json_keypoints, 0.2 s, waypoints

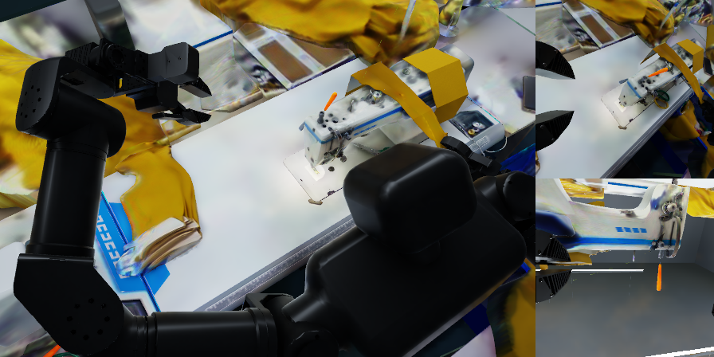R 214 -396 201, 89 34 32, -34 0 94, 8. L 435 151 458, 3 -63 -78, -77 48 -42, 37. Camera -87 334 1053, 45 -28 -85, -53 -85 0
{"right": {"points": [107.5, -436.2, 162.6, 218.7, -395.9, 187.6, 209.0, -395.8, 214.4]}, "left": {"points": [431.4, 227.2, 551.2, 412.7, 165.2, 446.2, 456.7, 137.7, 470.1]}}

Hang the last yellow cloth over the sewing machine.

{"right": {"points": [108.5, -435.4, 163.1, 217.8, -394.8, 193.0, 210.9, -394.9, 211.7]}, "left": {"points": [431.3, 227.2, 551.1, 412.5, 165.3, 446.0, 457.0, 137.6, 470.2]}}
